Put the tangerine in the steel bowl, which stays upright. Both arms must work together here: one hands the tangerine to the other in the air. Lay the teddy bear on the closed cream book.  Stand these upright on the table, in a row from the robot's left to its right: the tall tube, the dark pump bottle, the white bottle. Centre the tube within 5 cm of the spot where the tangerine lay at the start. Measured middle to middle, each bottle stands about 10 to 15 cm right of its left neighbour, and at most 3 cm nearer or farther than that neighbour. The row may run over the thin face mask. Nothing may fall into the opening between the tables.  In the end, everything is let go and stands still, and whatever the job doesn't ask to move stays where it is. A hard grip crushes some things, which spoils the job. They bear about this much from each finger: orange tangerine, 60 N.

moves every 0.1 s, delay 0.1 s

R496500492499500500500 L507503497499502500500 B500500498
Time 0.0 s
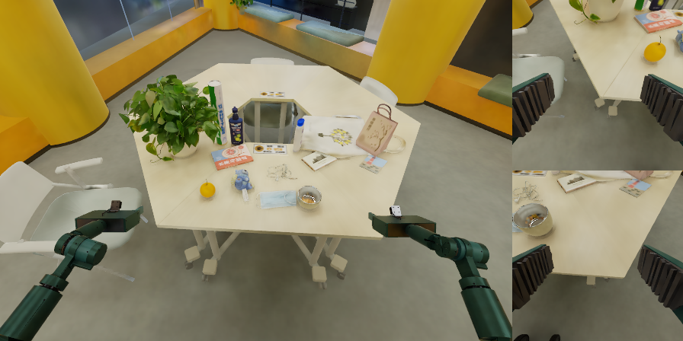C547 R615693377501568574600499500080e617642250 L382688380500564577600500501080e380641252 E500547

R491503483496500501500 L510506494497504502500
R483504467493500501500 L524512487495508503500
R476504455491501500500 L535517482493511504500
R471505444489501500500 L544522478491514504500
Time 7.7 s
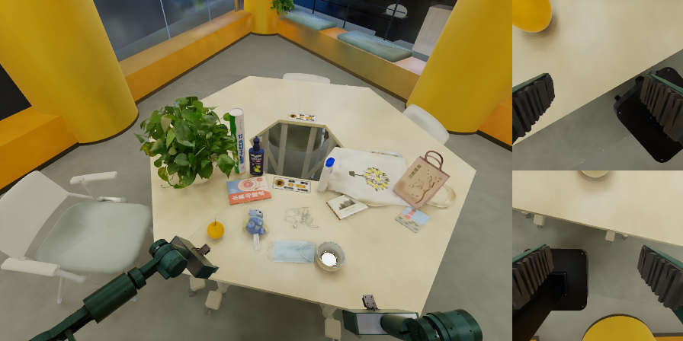C547 R577701302501595531600499500080e599631212 L456724351526593527574499433080e403638271 E500547

B519495507
B519496507
B519496507
B519496506
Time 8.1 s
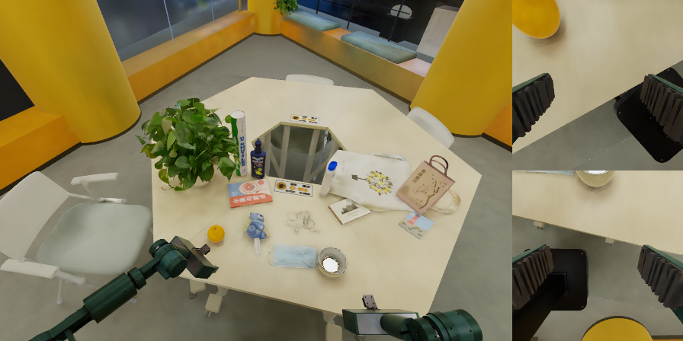C547 R574704298501595531600499500080e596634208 L453727347526593527574499433080e400641267 E500547

B519495506
B519495506
B519495506
B518495507
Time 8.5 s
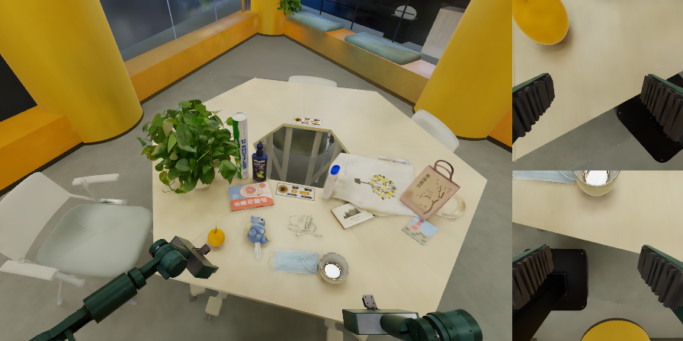C547 R575703296501595531600499500080e598632207 L455726346526593527574499433080e401640265 E500547

B518496507
B518496507
B519496506
B519495506
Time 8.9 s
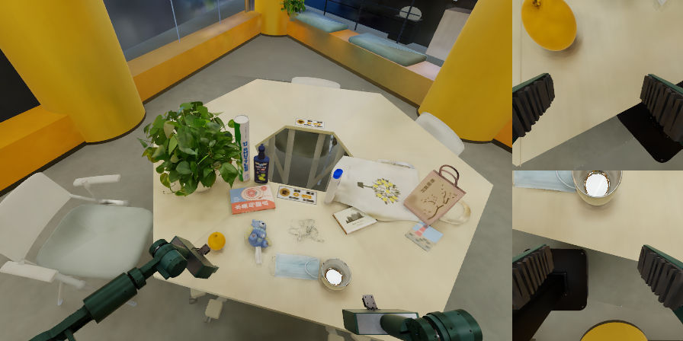C547 R575705295501595531600499500080e597635205 L455728345526593527574499433080e401642265 E500547

B519495506
B519495506
B519496507
B519496507
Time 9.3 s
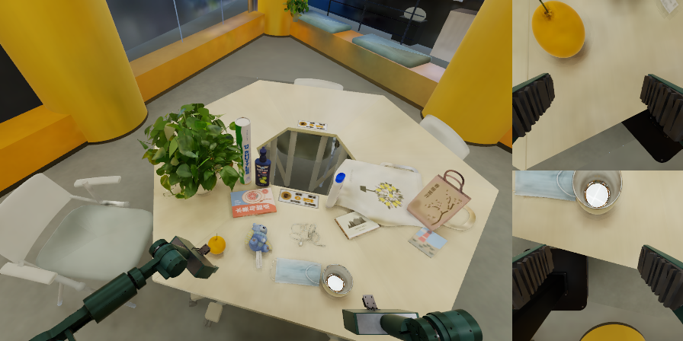C546 R576701297501595531600499501080e598631207 L455724345526593527575499433080e402638264 E500547

B519496506
B519496506
B519496506
B519496507
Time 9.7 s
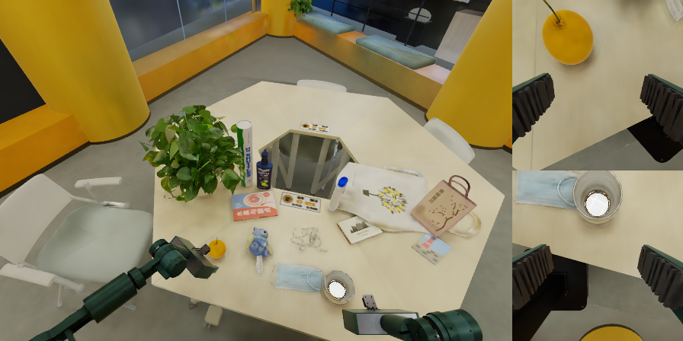C546 R579706297501595531600499500080e601636208 L459729347526593527574499432080e405643268 E500547

B519496507
B519496506
B519496506
B519496506
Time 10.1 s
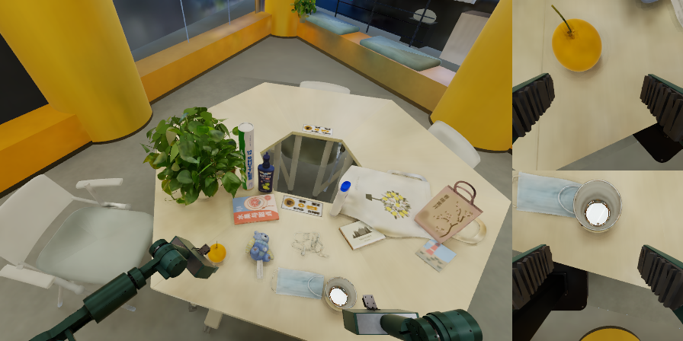C547 R577705292501595531600499500080e599635202 L457728341526593527574499433080e403642261 E500547

B519496506
B519497507
B519497507
B519497507
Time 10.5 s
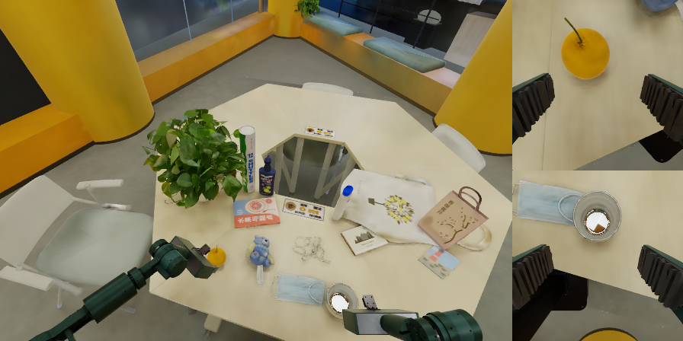C546 R575703300501595531600499501080e598633210 L454727348526593527575499433080e401641268 E500547

B519497507
B519497506
B519497506
B519497506
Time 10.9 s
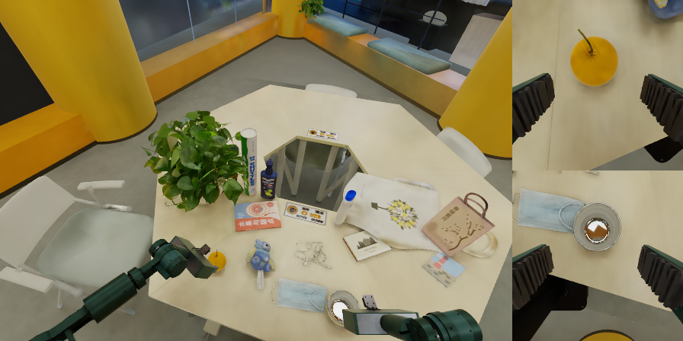C547 R574705296501595531600499499080e595634206 L454728346526593527574499432080e399642266 E500547

B514498504
B510499503
B505500502
hold
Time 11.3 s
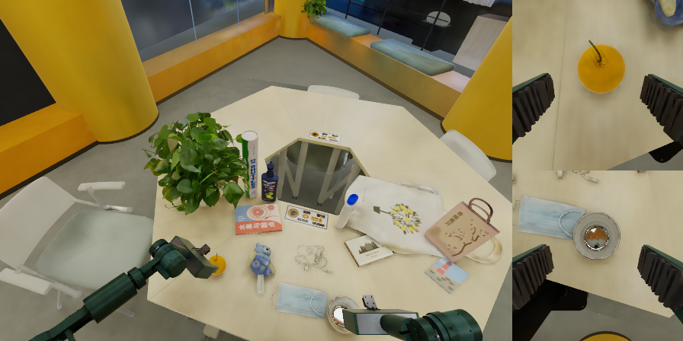C546 R573702294502595531600499499080e594632204 L453726345526593527573499432080e399640265 E500547

hold
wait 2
L503505500
L505511500
L508521503
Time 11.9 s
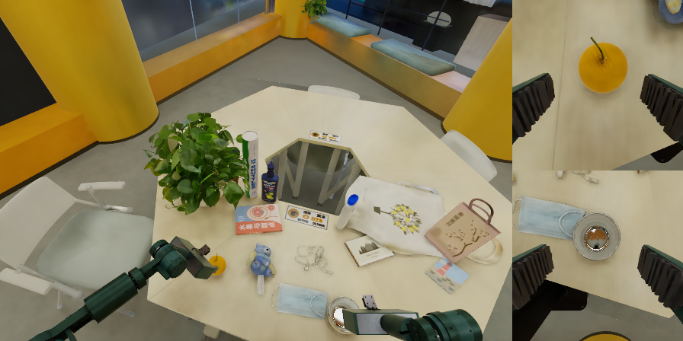C546 R573702294502595531600499499080e594632204 L453728345526593527573499432080e400639266 E500547

L510530507
L511529509
L510526510
L507517507
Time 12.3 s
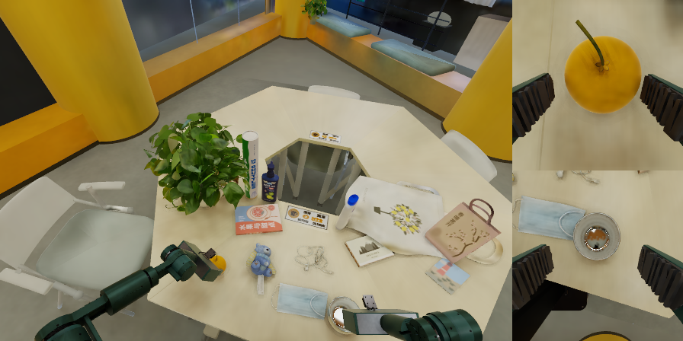C546 R573702294502595531600499499080e594632204 L456740347525593527573500432080e406637272 E500547

L504508505
L502503503
hold
hold
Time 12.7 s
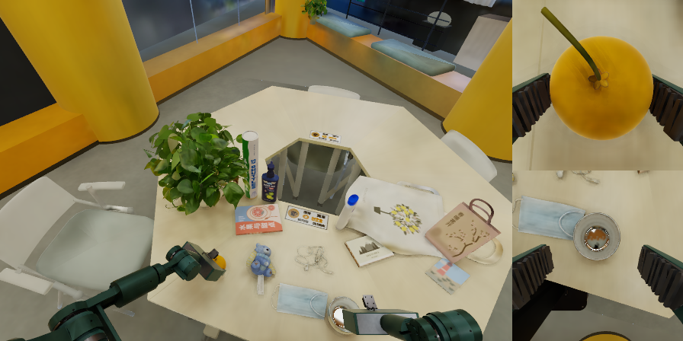C546 R573702294502595531600499499080e594632204 L458744349525593527574500432080e410634277 E500547

hold
L500500499500500500493
L500500499500500500493
L500500500500500500485
L500500500500500500485
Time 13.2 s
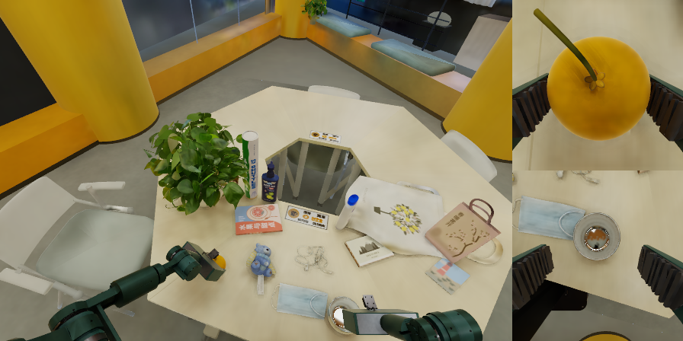C546 R573702294502595531600499499080e594632204 L458743349526593527574499432073e410635276 E500547

L500494500500500500485
L500488500500500500485
L500481500500500500493
L499476499500500500493
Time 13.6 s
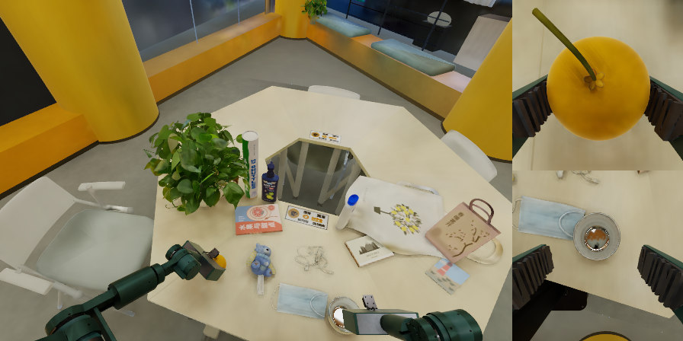C546 R573702294502595531600499499080e594632204 L459740348526593526573499432069e408635275 E500547

L499480499500500500493
L499485500e488502498
L500492500e491501501
hold
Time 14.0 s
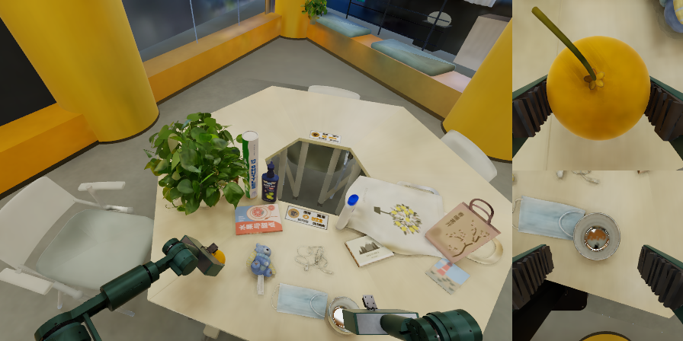C546 R573702294502595531600499499080e594632204 L458732349526593527573500432069e404637272 E500547

hold
hold
hold
hold
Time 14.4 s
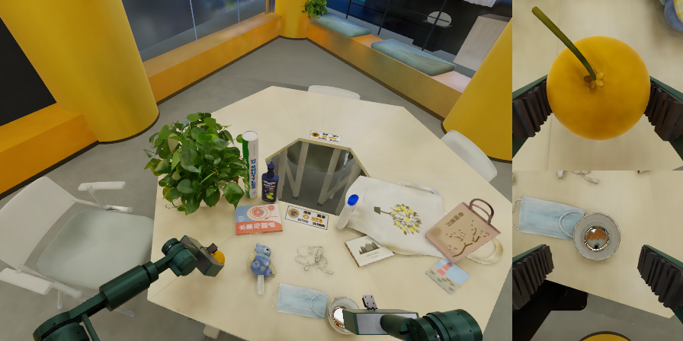C546 R573702294502595531600499499080e595632204 L458732348526593527573500432069e404637272 E500547

hold
hold
R494498504500500505500 L505495498502501497490
R489497507499500509500 L510489496504503493490
R480493514499498516500 L521479492508507487490
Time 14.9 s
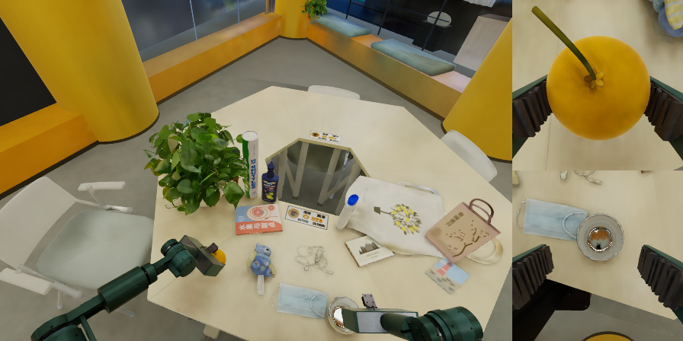C546 R571702295497595531600503499080e599634207 L460730349529591529572499431069e402638270 E500547

R470490518499498523500e537510525 L528472489511510483490
R466488523499498527500e541509529 L533467487513511479490
R463487525499498529500 L535463486514512477490
R461487525499498531500 L537461485514512477490
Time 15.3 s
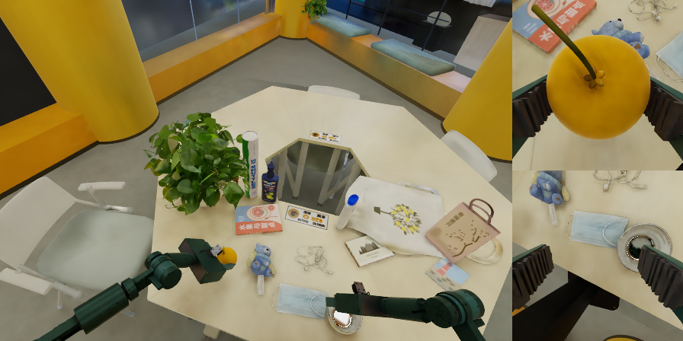C546 R558698303463588529592538501080e612637216 L473717344558573536559493420069e392640262 E500547

R461486525499498531500 L535463486513511478490
R479491515500499517500 L519478493507506486490e472492522
R478491515500499518500 L511487495503505491490e482492522
R483494511499499514500 L514486494505506491490
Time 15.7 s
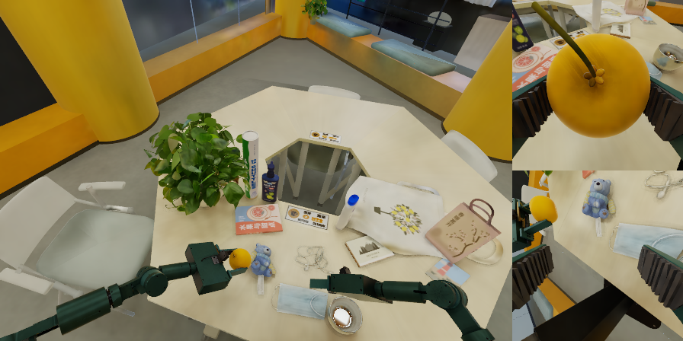C546 R544694311433569527572569503080e619639225 L485706338579550535544492411069e380639265 E500547

R496497506499501504500 L510486499504502492490
R483494510500499513500 L513485497504503491490
R483494510500499513500 L517481494505505489490
R478490516499500518500 L525474490507507484490
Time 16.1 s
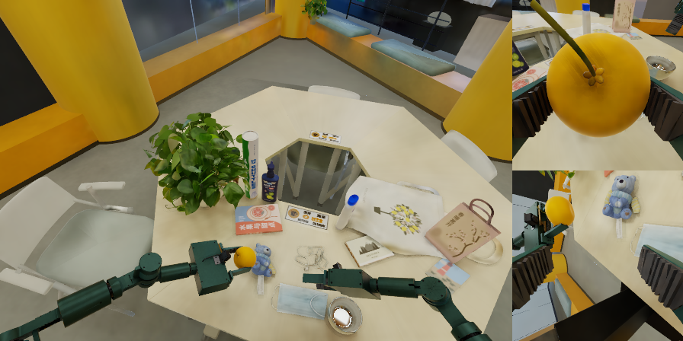C547 R542692318422557525560580505080e622640234 L493700338586537534538496408069e386639267 E500547

R466487521498498527500 L530468488510509481490
R463484524498499529500 L525473490506507484490
R466485523499499527500 L516481496504504490490
R475489516499499519500 L508490499503502495490
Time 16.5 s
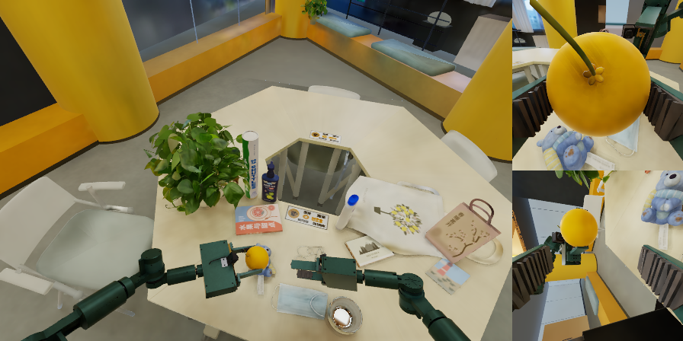C547 R529688325406526522528596504080e613642245 L503690334595514527527499404069e398640265 E500547

R484491512499500512500 L503497500
R493496505500500506500
R498498502
hold
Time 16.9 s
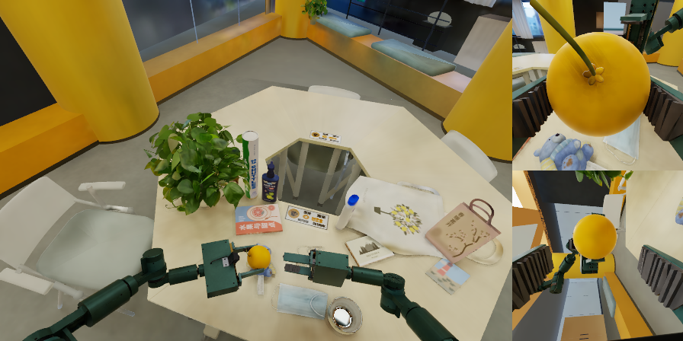C547 R523686329403511521512599503080e606642254 L504689334596511526526500403069e400640267 E500547

hold
hold
R495499501
R490499502
R479500504
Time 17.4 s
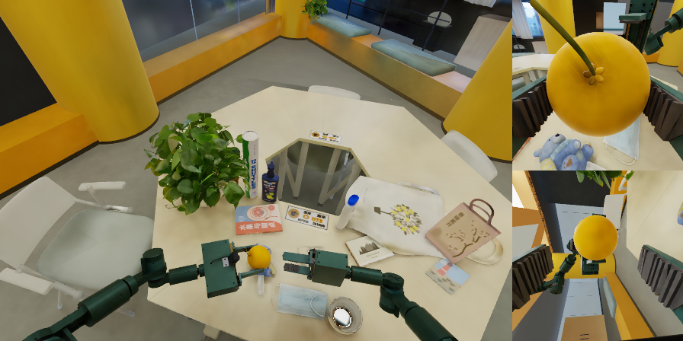C547 R522685330403511521512599503080e605642254 L504689334596511526526500403069e400640267 E500547

R471501506
R467500507
R467502507
R473501506
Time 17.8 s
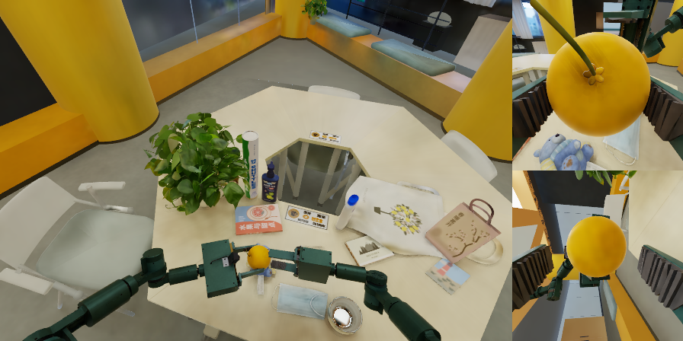C547 R510686332403511522512599503080e598641258 L504689334596511526526500403069e400640267 E500547

R479500505
R487501503
R492500502
R496499501500500500482
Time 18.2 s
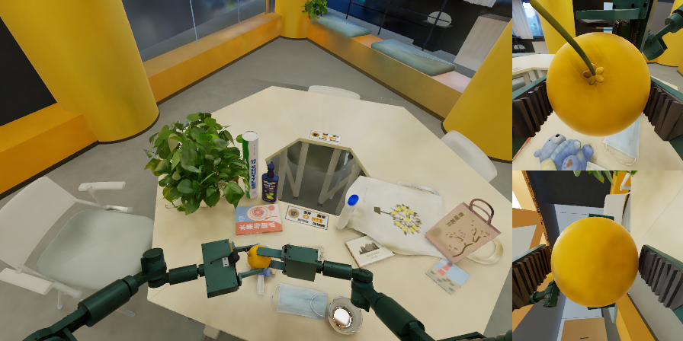C547 R503687334403511522512599503080e592640262 L504689334596511526526500403069e400640267 E500547

R498499500500500500482
R499500500500500500489
R500500500500500500493
R500499500500500500493
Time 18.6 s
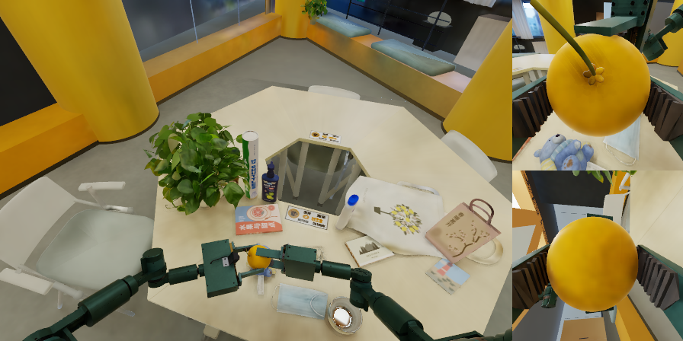C547 R502688334403512522513599503069e592640262 L504689334596511526526500404069e400640267 E500547

R499499500500500500493
L500499499500500500514
L500499499500500500512
L499500500500500500506
L498500500
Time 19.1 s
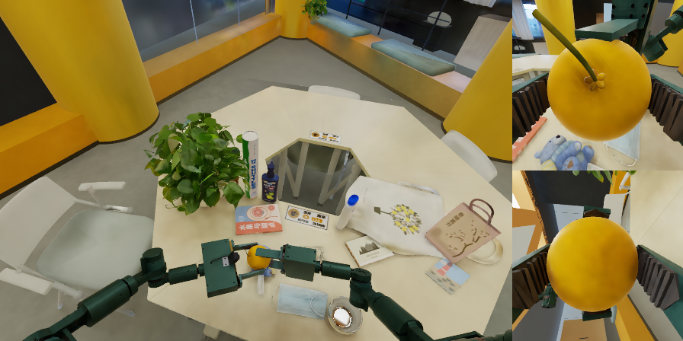C547 R502688334403512522513599503069e591640262 L504688334596510526526500404080e400640266 E500547

R502500499 L492499498
R504500499 L486498496
R513502496499500497490 L472498492
R522504493499499493490 L462497489
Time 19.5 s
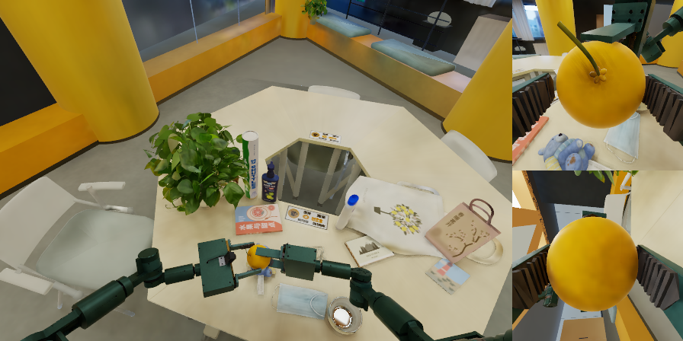C547 R503687334403512522513599504069e593640261 L500686333596509526526500404080e396640264 E500547

R535513487499499485490 L452497486
R543519484499499479490 L446495485
R549525480499499473490 L442496484
R550527479499499470490 L441496483
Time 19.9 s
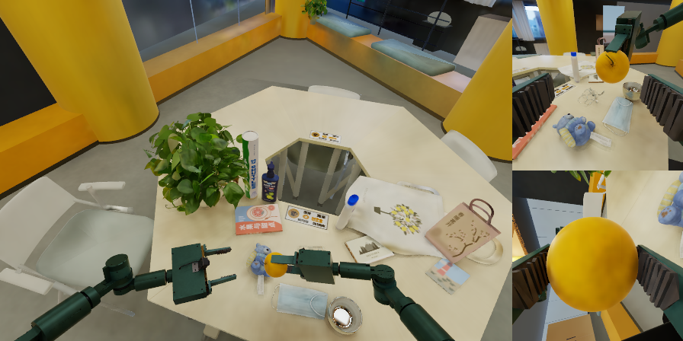C547 R518692329409536520537593501069e606642251 L480684328596510526526500403080e380641255 E500547

R552527479500498469490 L446496484
R552527480499498469490 L451495486e475493477
R553527480499499469490 L465496490e485495483
R553526481500499469490 L477499492
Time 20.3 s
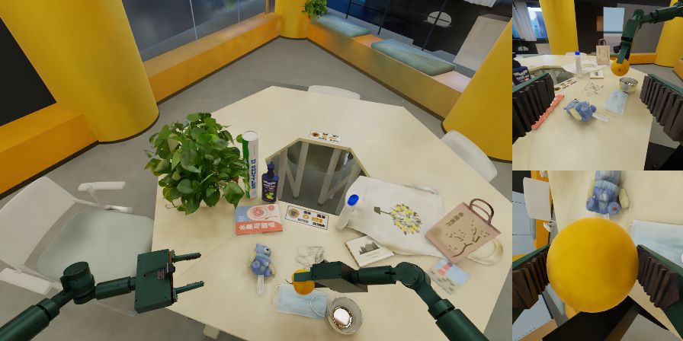C547 R540704320434573518574568499069e621641245 L458682322596509527527500404080e367638247 E500547

R551525481499498470490e507498497 L489499496
R551524481498498470490e501499498 L497499499
R550524482499499471490
R547524483499499473490
